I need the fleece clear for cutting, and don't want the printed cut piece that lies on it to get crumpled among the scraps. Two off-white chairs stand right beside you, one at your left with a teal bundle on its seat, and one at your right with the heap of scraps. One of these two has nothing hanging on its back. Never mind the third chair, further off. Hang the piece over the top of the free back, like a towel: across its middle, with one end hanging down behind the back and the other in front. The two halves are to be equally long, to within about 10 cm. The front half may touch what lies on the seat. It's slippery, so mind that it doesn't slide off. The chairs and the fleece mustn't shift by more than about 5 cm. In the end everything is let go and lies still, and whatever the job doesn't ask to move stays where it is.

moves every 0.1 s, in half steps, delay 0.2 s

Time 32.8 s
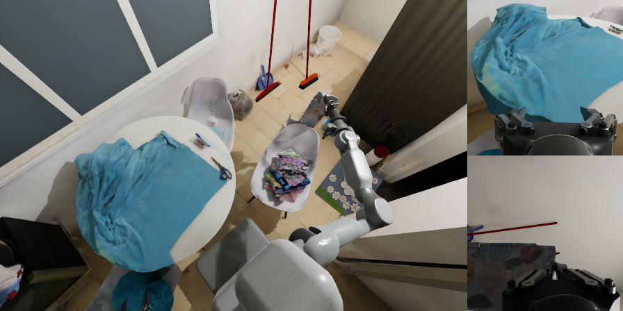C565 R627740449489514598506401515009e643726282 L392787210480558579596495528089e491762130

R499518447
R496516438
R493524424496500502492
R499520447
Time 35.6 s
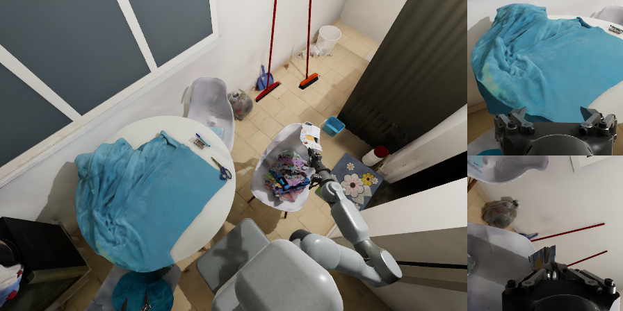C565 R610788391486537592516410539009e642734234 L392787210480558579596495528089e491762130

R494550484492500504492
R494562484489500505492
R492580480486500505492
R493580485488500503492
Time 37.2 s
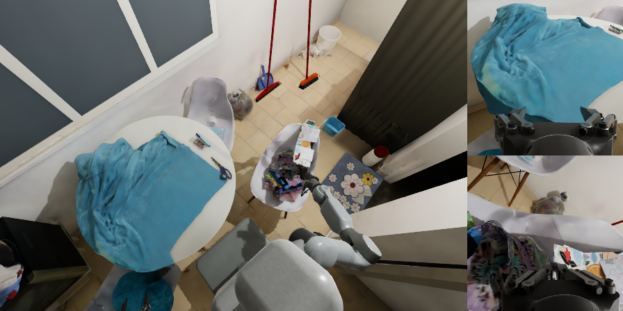C565 R610842389482559579526426562009e636749250 L392787210480558579596495528089e491762130

R506530516494500501492
R504530515
R505528514496502499492
R505524511
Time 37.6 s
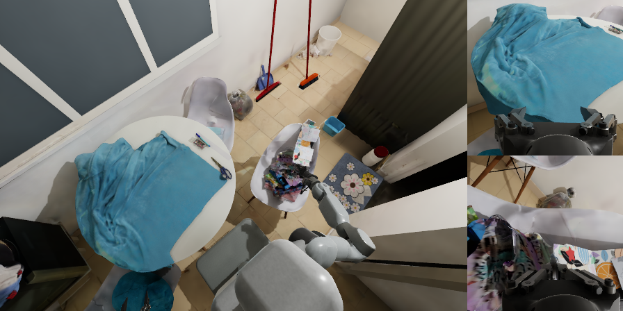C565 R611849392481562577526428564009e633752256 L392787210480558579596495528089e491762130

R503518510497500500492
R503516507
R503514507497500500492
R501512506
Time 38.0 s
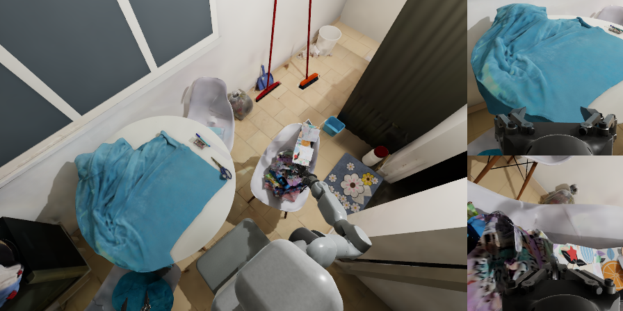C565 R612853394482563576527429565009e632754259 L392787210480558579596495528089e491762130

R501512506
R502512504497500500492
R502510504
R502504504
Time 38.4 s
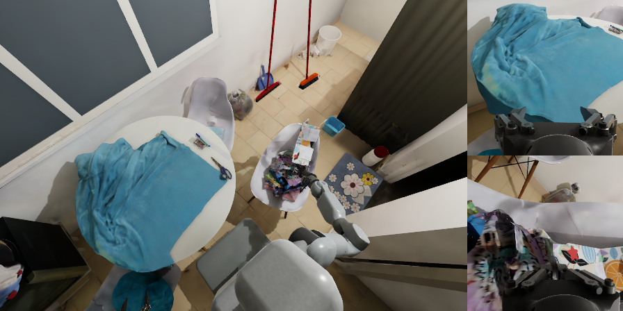C565 R612855395482564575527430566009e631754261 L392787210480558579596495528089e491762130

hold
hold
hold
R500502500498500499520
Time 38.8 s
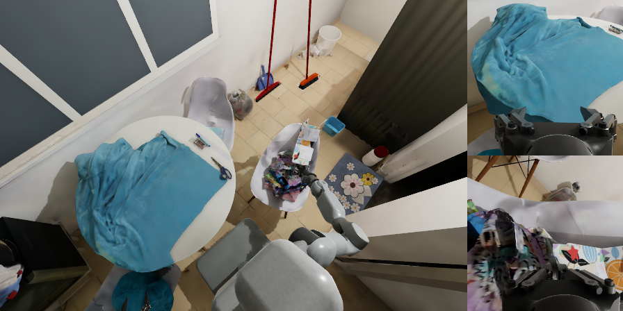C565 R612855395482564575527430566009e631755262 L392787210480558579596495528089e491762130

R501500498498500499520
R501494496500500500517
R500490493
R508476479
R512462467
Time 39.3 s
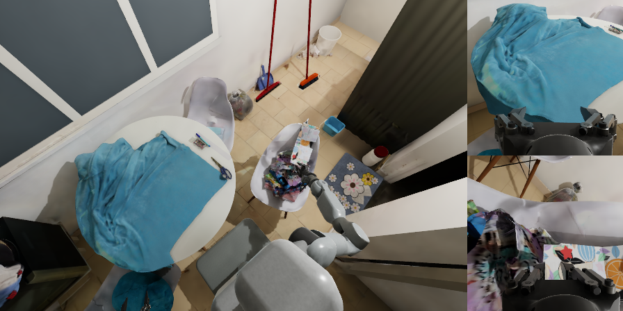C565 R612854395481564574527431567028e632753260 L392787210480558579596495528089e491762130

R517444446
R519430432
R522420422
R524416419
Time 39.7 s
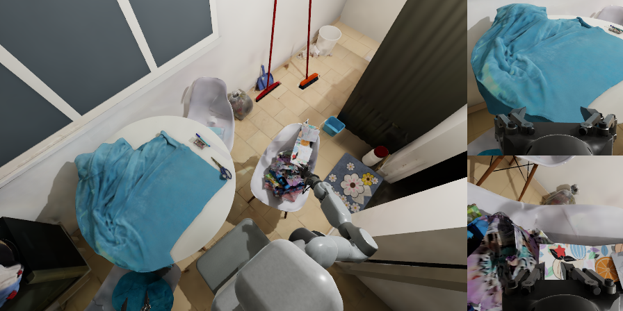C565 R614844387481564575527430566028e637746252 L392787210480558579596495528089e491762130

R524418421
R525420424
R518452451
R514484478
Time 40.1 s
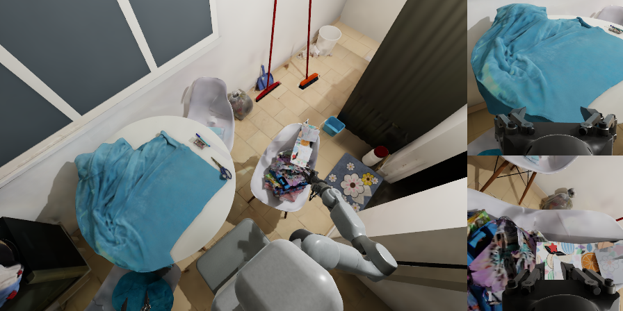C565 R617827373481564575527430567028e642735238 L392787210480558579596495528089e491762130

R505500494
R504500498
hold
R504500498
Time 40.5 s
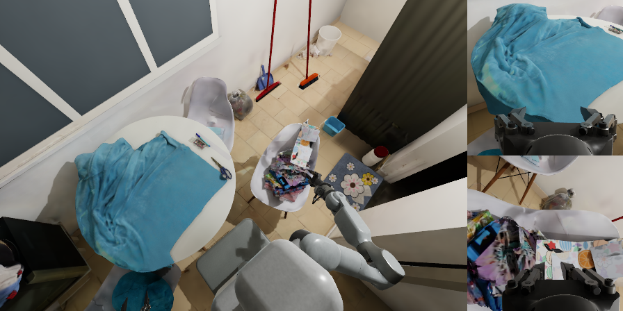C565 R618825371481564574527431567028e643731234 L392787210480558579596495528089e491762130

hold
hold
hold
hold
hold
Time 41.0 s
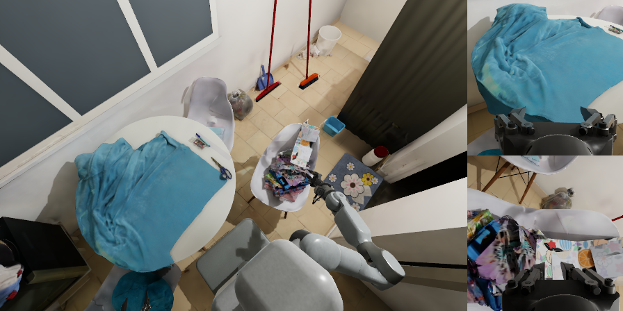C565 R618825370482564574527431567028e643731233 L392787210480558579596495528089e491762130

hold
hold
hold
hold
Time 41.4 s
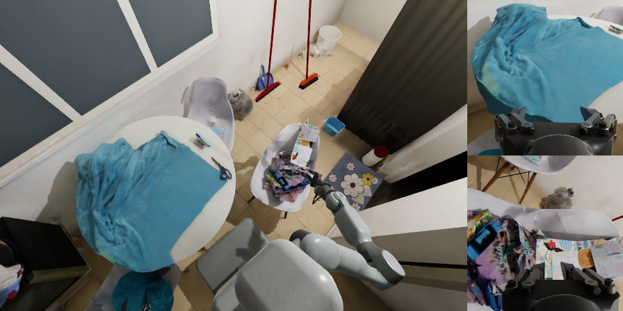C565 R618825370482564574527431567028e643731233 L392787210480558579596495528089e491762130

hold
hold
hold
hold
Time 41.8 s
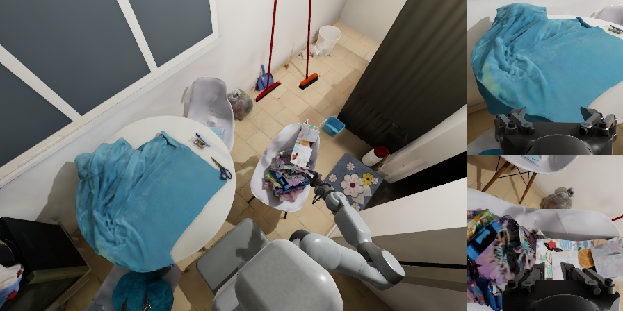C565 R618825370482564574527431567028e643731233 L392787210480558579596495528089e491762130

hold
hold
hold
hold
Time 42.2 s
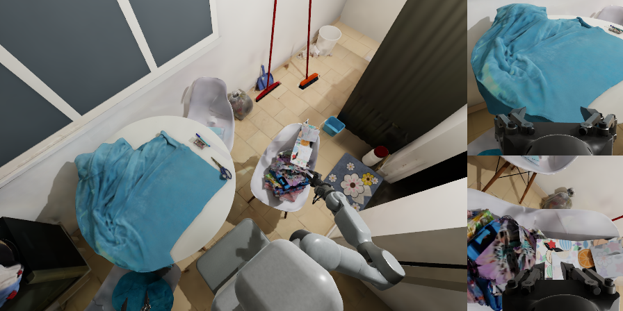C565 R618825370482564574527431567028e643731233 L392787210480558579596495528089e491762130

done
